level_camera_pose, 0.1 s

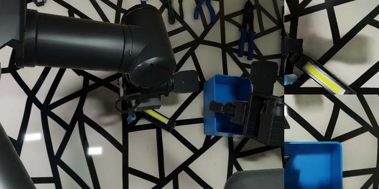R 397 727 160, 1 95 31, 100 0 -5, 42. L 145 738 182, 3 98 19, 14 18 -97, 21. Camera 853, 21 95 24, 98 -22 0
R599682290501595531600500495042 L536685296503598519514518403021

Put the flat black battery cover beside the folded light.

L540685288506597522499522402000
